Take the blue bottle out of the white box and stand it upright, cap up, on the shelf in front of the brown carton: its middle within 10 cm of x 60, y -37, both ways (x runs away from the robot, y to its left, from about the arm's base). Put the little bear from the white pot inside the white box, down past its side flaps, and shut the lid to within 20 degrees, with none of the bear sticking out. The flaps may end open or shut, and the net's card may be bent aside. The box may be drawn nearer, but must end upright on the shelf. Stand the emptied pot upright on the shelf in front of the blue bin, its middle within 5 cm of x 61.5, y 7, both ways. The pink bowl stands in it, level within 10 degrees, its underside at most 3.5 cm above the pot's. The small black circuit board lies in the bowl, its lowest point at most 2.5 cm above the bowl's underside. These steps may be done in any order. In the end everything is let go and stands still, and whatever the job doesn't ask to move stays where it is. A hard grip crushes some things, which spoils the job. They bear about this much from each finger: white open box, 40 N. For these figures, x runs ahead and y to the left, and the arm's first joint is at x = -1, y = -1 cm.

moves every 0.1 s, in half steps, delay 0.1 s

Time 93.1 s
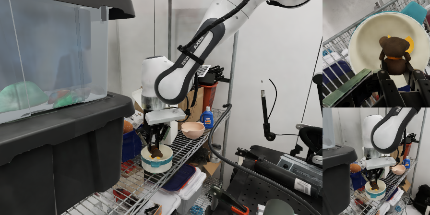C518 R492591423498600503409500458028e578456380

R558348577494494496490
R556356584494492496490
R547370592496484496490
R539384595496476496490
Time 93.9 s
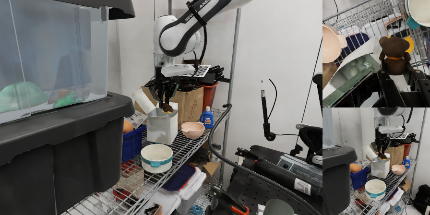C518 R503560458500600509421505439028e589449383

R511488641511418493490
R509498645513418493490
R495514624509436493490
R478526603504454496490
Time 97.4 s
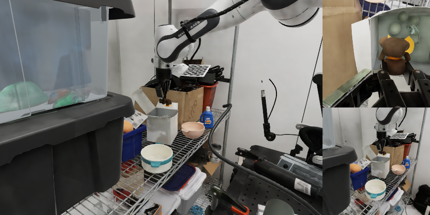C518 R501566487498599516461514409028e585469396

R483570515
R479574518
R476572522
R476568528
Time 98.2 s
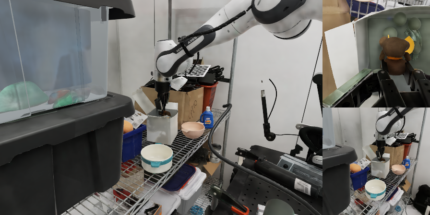C518 R500582486497599513460510409028e583476398

R484514527508500499490
R486512525508500499490
R488512523508500499523
R488512523508500499523
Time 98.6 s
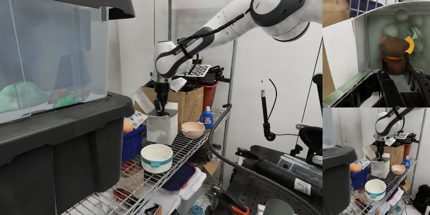C518 R499582487496599513460510409028e582478398

R488510521508500499523
R491504519508500499517
R493498515506502500508
R497496512
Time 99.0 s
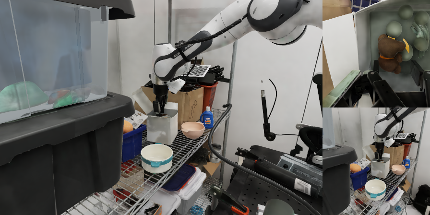C518 R497584489497599516462514409051e581481398

R500494506
R502496502
hold
R502500496
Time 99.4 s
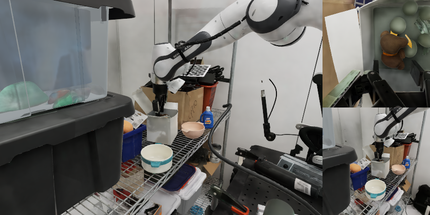C518 R497583490497599517460514409051e580481398

R502500496
R502500496
R502500496
R502500496
R502500496
R502500496
R502500496
R502500496
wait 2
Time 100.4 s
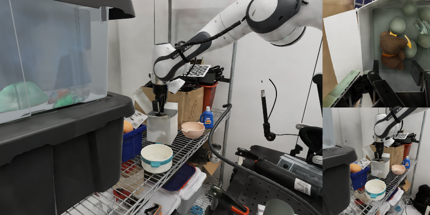C518 R497584490497599517460514409051e580481398

hold
R502496498
R502496498
R502496498
R502496498
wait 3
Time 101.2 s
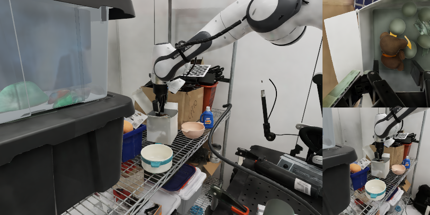C518 R498583490497599517460514409051e580481398

hold
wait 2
R498486498
R498470496
R501436488
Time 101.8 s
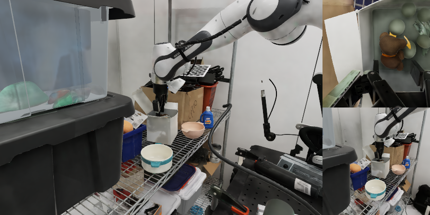C518 R497582489497598517460514409051e581479398

R501408482500498498500
R494404471505484492495
R487410463509470487495
R467436453520446475487
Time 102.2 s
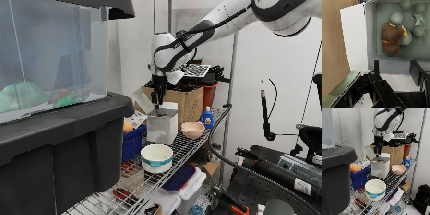C518 R495569488495598521464518408046e581473395

R452460448529428468491
R438478447535416465483
R428484450539410465491
R429486458543408465483
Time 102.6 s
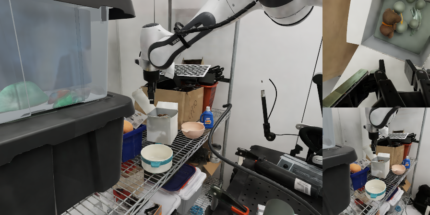C518 R484563480499593536504536407027e578467390

R432482465543408463491
R436478469543408463483
R434474471543408463491
R440474475541416467486
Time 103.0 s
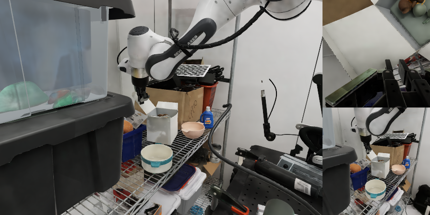C518 R471561472491584554551551430008e574464384

R448476478536424469494
R463480487528442476491
R474482496521458482500e486492477
R488486505515476487500e487494481
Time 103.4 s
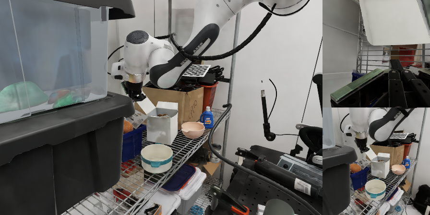C518 R464559468481576562575552459000e572463381

R495488510511486491500
R497488510506492494500
R497488510504494494500
R499490510504496496500
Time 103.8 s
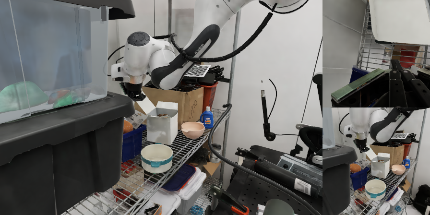C518 R463559467480575563578551463000e572462380

R497490510504496496500
R497492508
R496496504
R496498502
